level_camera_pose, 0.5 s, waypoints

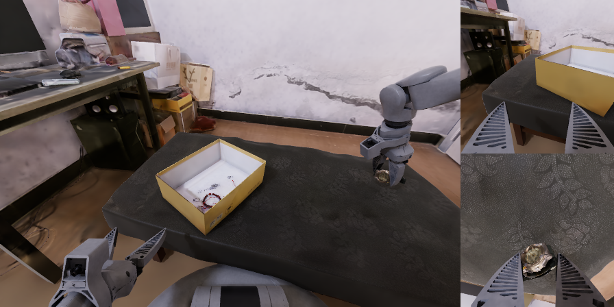R 577 468 514, 36 93 6, -16 0 99, 67. L -241 464 281, -1 41 91, 100 2 0, 119. Base. Camera 538, 0 58 81, 100 0 0
R644617379536593506484500599067 L440616320499541591600502500119 B500500500

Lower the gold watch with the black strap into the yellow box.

R598604382518596520461488591062
